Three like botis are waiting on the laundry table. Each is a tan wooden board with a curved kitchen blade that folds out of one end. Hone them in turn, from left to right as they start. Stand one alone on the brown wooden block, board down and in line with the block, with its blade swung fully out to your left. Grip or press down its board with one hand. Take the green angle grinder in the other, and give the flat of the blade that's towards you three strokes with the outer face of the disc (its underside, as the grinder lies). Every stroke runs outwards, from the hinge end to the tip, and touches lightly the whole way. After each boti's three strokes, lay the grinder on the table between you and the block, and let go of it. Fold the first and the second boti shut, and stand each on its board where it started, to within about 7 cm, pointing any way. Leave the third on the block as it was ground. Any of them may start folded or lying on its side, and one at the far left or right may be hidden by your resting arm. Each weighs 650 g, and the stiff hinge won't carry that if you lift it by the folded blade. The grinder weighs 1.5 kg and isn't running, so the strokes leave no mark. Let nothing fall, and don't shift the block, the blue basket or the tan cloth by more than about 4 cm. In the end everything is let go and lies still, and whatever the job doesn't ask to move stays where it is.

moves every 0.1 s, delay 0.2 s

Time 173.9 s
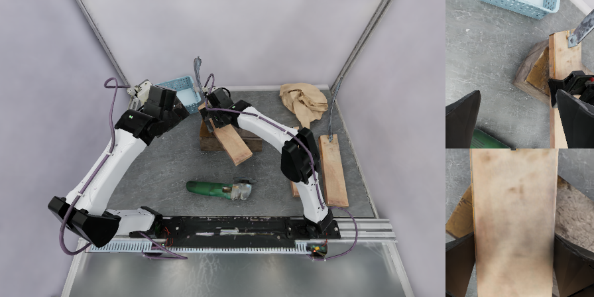C560 R486680389468573561587498549081 L448643366482562576583469546086

R501526498
R502527495498499498490
R505532493496499496490
R508537489493499494514
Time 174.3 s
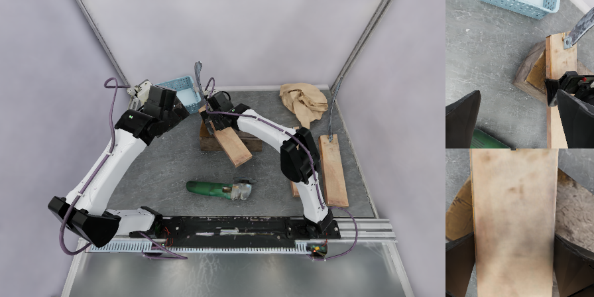C560 R486685389468573560587498549081 L448643366482562576583469546086

R511541486491499492507
R512536485492499493507
R515536481492499492500
R517531479493499492500
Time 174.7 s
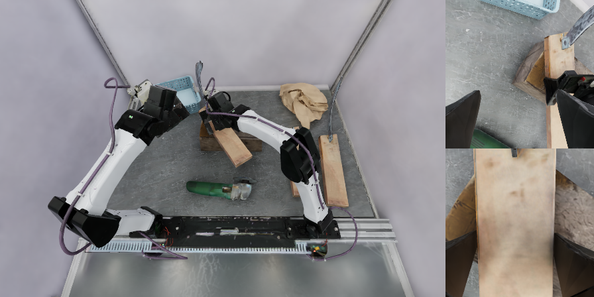C560 R485681390466569563587499548086 L448643366482562576583469546086

R518528477494499492500
R515516481498499495500
R511505485502500497500
R509519487499500495500
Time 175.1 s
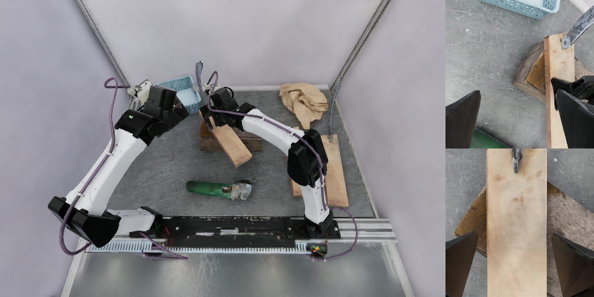C560 R486669389461561569588502548086 L448643366482562576583469546086

R508537488495500491500
R509561488490499487500
R510576488486499484500
R511579487485499483500
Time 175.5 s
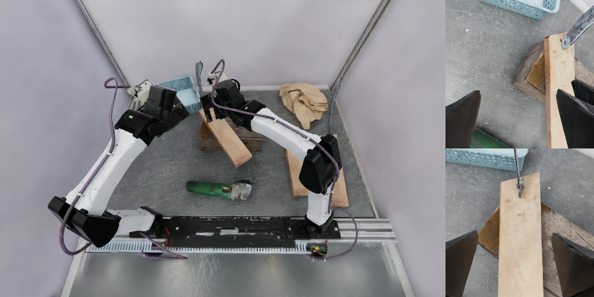C560 R486656389457550575588504548086 L448643366482562576583469546086

R511579487485499483500
R510575487486499484500
R509566489487499486500
R506548492491499489500
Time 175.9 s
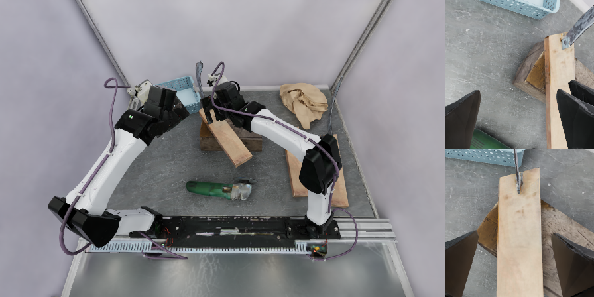C560 R487663388459555572588502548086 L448643366482562576583469546086

R503523496495499494500
R501503499
R499493501
R498492502
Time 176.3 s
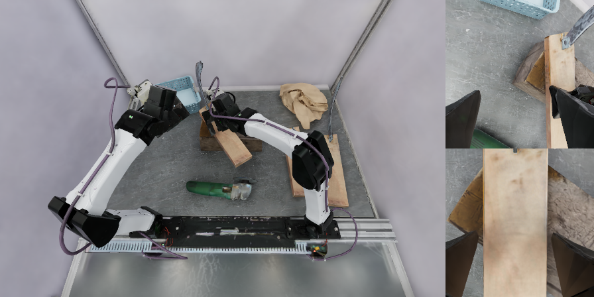C560 R489677385465567566587498549086 L448643366482562576583469546086

R498492502
R498492502
R498492502
R498492502
R498492502
R498492502
R498493502
R511488496502502502460
R524483491502504502460
R537479485502506502464
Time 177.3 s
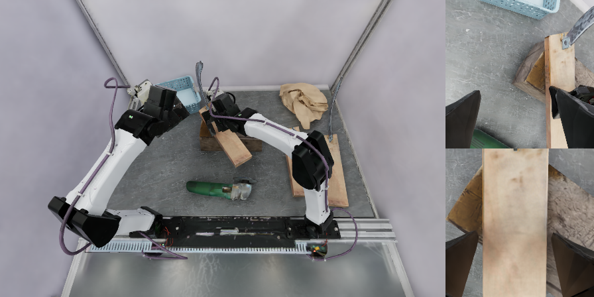C560 R489677385465567566587498549075 L448643366482562576583469546086

R533483487501506501491
R536488489501507501495 L511506508501499500500
R540498488499508500500 L522511517501498499500
R548508482497509498500 L532516525502496499500
